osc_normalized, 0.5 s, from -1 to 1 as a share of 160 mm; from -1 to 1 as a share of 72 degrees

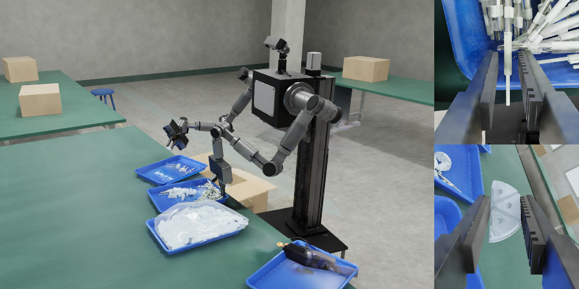R 532 -173 165, 49 85 -19, 54 -12 83, 19. L 371 183 36, -12 -2 -99, 6 -100 1, 13. Camera 942 1677 864, -32 -88 -34, -94 34 0

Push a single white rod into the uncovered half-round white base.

[0.000, 0.000, 0.000, 0.000, 0.000, 0.000, 1.00, -0.006, -0.009, -0.006, 0.000, -0.002, 0.000, 1.00]
